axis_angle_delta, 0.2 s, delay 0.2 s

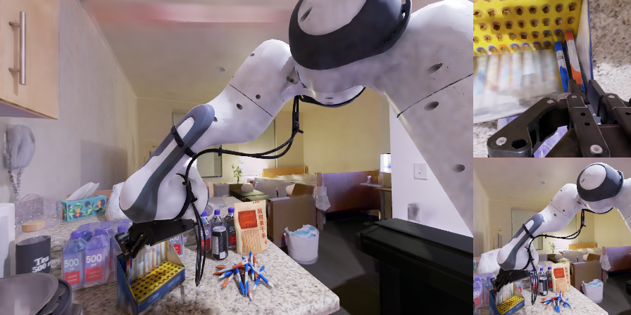R 698 182 148, 48 25 -84, -28 95 12, 16. Camera 113 326 417, 70 -71 1, -71 -70 -2

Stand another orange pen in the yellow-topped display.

position: -3.6 -2.7 3.4; rotation: -0.60 0.76 0.25 8.9; gripper: 2.3
